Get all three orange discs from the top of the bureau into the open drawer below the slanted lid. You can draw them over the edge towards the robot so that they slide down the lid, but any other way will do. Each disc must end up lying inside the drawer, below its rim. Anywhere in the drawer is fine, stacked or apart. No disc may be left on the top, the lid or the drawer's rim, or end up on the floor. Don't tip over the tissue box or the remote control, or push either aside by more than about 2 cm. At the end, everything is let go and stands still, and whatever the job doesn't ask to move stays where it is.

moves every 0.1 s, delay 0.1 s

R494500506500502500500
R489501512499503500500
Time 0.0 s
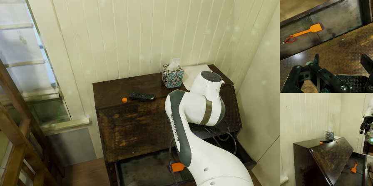C541 R549674381490599513401489512087e537618253

R477502526498507499500
R466502538498510500500
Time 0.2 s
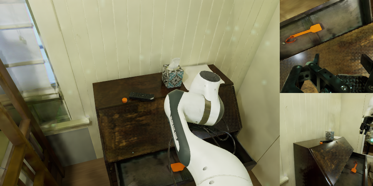C541 R548675381491599512401489513087e536617254

R454502552497513500493
R447502562496515500493
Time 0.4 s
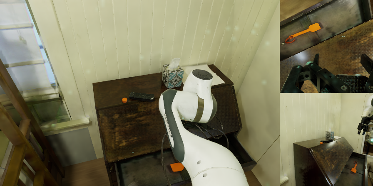C541 R543676386493599512402490518087e536616257

R443503568495516500491
R442503572495517500500
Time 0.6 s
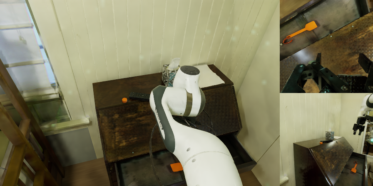C541 R536676393494599512404492525080e535612265

R441504573495518501494
R441505574495518501500
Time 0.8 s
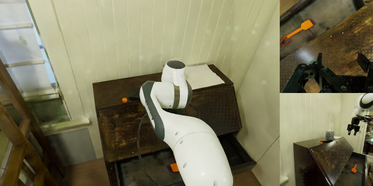C541 R527678402497599510406494533076e533609275

R441506573495518501494
R441507573495518501500
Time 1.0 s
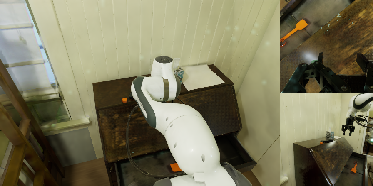C541 R518679412498600508409495541074e532607286

R442508574495518500493
R444510574495518499500
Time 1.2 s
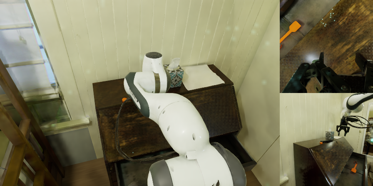C541 R509681421497600506413495549069e531607297

R446512573494518498494
R447515571493518498500
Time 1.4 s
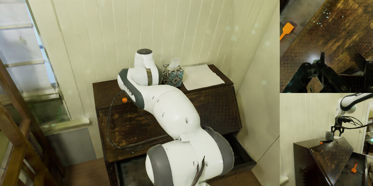C541 R500683430498600505417495556066e530608309

R452516565494514498500
R456517560495511498500
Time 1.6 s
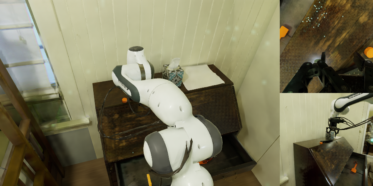C541 R492686439499600503422497563063e528611322

R464516551497507499500
R470514543498504499500
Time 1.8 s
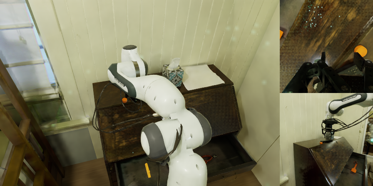C541 R486689447499600501425498566063e526616332

R479510533498503499500
R485507525499502498500
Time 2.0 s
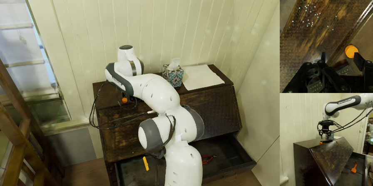C541 R481693453498600501426498567063e525621340

R490502517
R494500511
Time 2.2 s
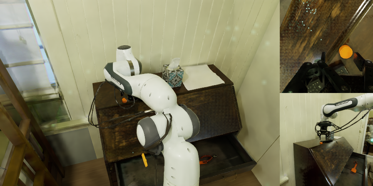C541 R478695457498600500426499568063e523624344

R497497506
R500495503
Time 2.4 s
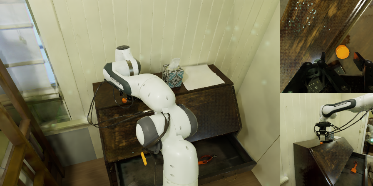C541 R477695458498600500426498568063e523625345

R502495502
R502495501
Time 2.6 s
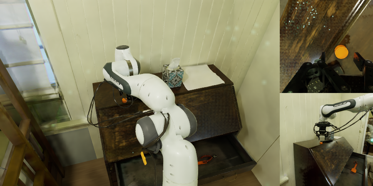C541 R477695458498600501426498568063e522626346

R502496501
R501497501
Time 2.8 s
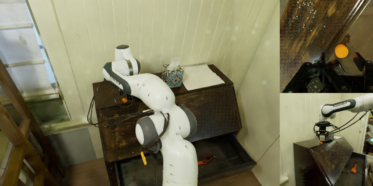C541 R477695458499600500427499568063e522626346

hold
hold
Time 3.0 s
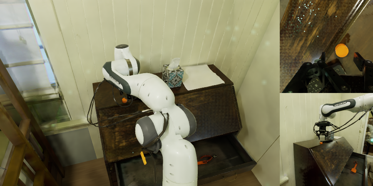C541 R477694459500600500427500568063e522626346

hold
hold
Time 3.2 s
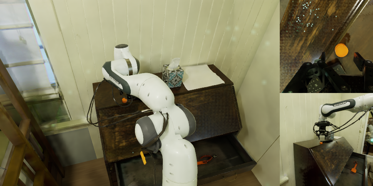C541 R477694459500600500427500568063e522626347

hold
hold
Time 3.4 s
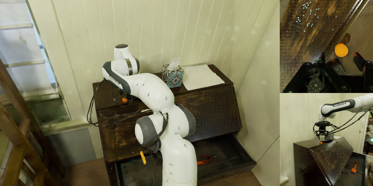C541 R477694459500600500427500569063e522627347

hold
R499501501500500500487
R497503503500500500487
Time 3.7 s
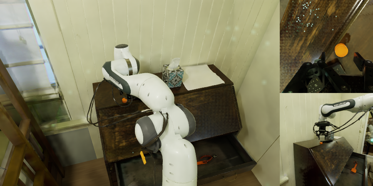C541 R477694459500600500427500569062e522627347

R496504505500500500490
R496506506
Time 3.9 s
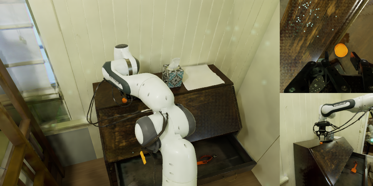C541 R477694459500600500427500568051e522627347

R496508506
R497507505
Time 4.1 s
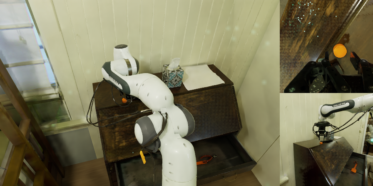C541 R476695460500600500427500568050e521628348

R498508504
R498508504
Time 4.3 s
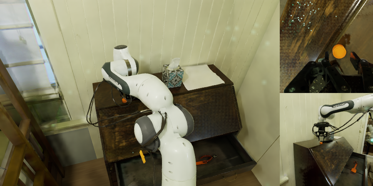C541 R476697460500600499427501568050e521628349

R499508503
R499509503
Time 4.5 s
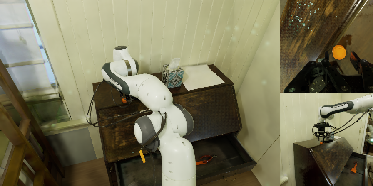C541 R476698460501600499427501568050e521629349

R499510503
R499510504
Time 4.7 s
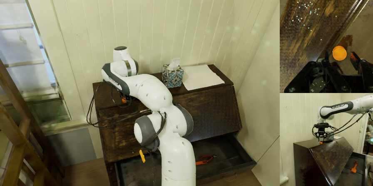C541 R476699460501600498427502568050e521629350

R499511504
R499511504
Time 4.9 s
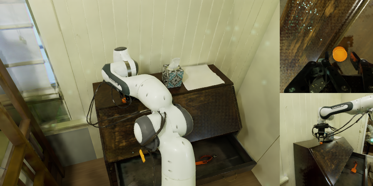C541 R476700460501600498427502568050e521629350

R499511503
R500512502
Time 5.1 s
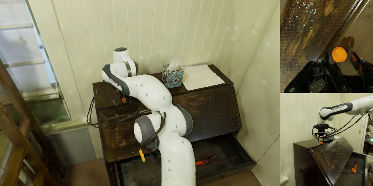C541 R475701460501600498427502568050e521630350

R500512502
R501512501
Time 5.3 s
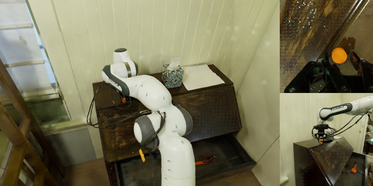C541 R475702461501600498427502568050e521630351

R501511501
R501511501
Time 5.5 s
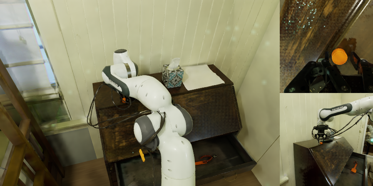C541 R475703461501600498427502568050e521630351

R501510501
R501510501
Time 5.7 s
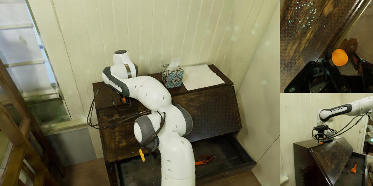C541 R475704461501600498427502568050e521630351

R501510501
R501511501
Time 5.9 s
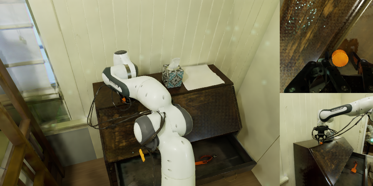C541 R475705461501600498427502568050e521630351

R501513501
R501515501
R500500500500500500500
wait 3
R500500500500500500460
R500499500500500500460
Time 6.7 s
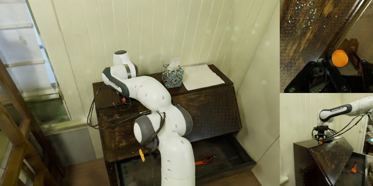C541 R475705461501600498427502568049e521630351

R500499500500500500460
R500500500500500500462
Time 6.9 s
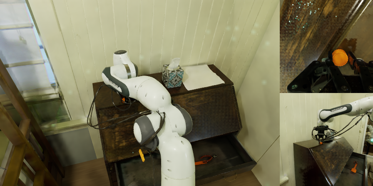C541 R475705461501600498427502568035e521630351

R500500499500500500468
R500500499500500501468
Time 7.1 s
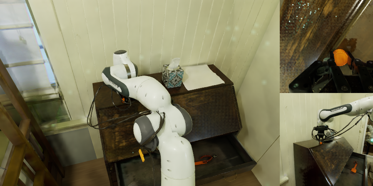C541 R475704461501600498427502568031e520630351

R500495499500500501468
R500490499
R500481499
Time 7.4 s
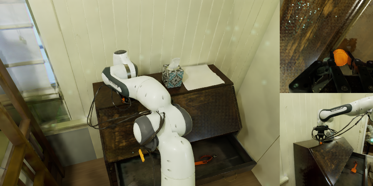C541 R475704461501600498427502569031e520630351

R500474499
R499472499
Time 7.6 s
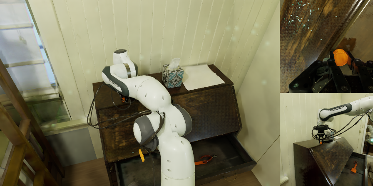C541 R476702461501600498427502569031e520630351

R498472498
R498479498
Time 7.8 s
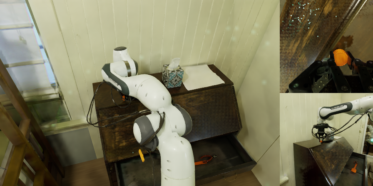C541 R476699461501600498428502569031e520630351

R498485498
R499491498
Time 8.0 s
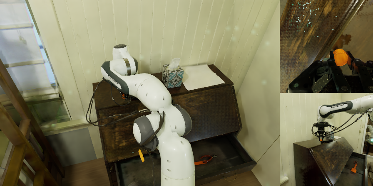C541 R476696461501600499428502569031e520630351

R499495498
R499496498
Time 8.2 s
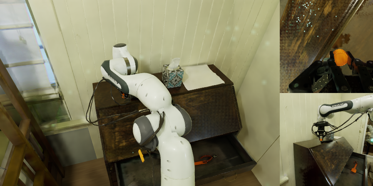C541 R476695461501600499428502569031e520630351

R499497498
R499497498
R499497498
R499497498
R499497498
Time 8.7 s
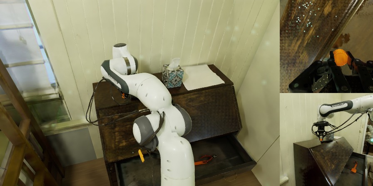C541 R476695461501600499428502569031e520630351

R499498499
hold
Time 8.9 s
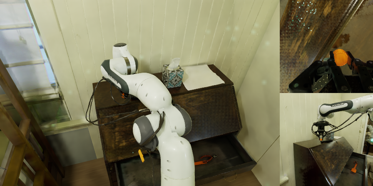C541 R475694461501600498428502569031e520630350

hold
hold
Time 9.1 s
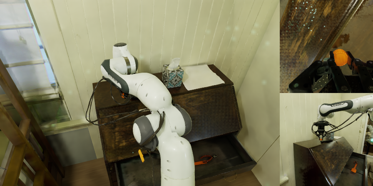C541 R475694461500600498427501569031e520630350

hold
hold
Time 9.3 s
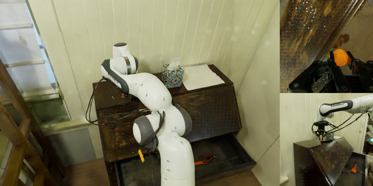C541 R475694461500600498427501569031e520630350

R503499491
R506498482
R514499465
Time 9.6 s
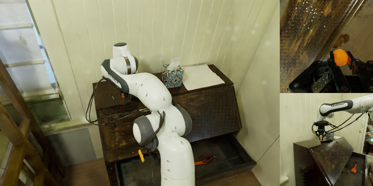C541 R475694460500600498427501568031e520630350

R522501452
R533510437501494500490
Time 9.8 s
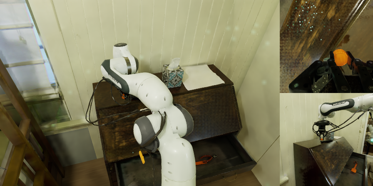C541 R476693456500600497427502568031e521627347

R542518426502487500490
R548530420502481500490
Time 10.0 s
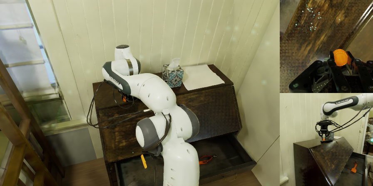C541 R480693449500600496425502566031e523621340

R551538417503478499490
R552547419503477499490
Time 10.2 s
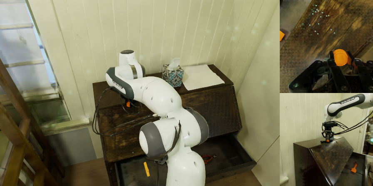C541 R486697439500600495418502558031e526615330

R551552422504476500490
R549556427504475500490
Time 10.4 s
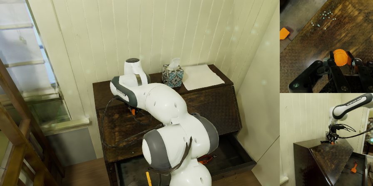C541 R493703429500600495412503547031e528611319

R547559432504475500490
R545561437504475500490
